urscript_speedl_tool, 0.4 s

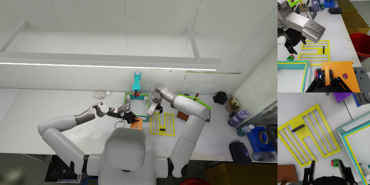R 162 1104 583, 5 100 -5, -84 7 54, 59. L -1 1017 464, 87 50 -4, -5 0 -100, 10. Camera 1235, 1 82 57, 100 -1 0

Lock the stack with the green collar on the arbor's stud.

speedl(in_tool([-0.076, 0.036, 0.066, -0.04, -0.02, 0.00]), a=5) # right
rq_move(38) # right
speedl(in_tool([-0.002, -0.002, 0.000, 0.00, 0.00, -0.01]), a=5) # left
rq_move(255) # left
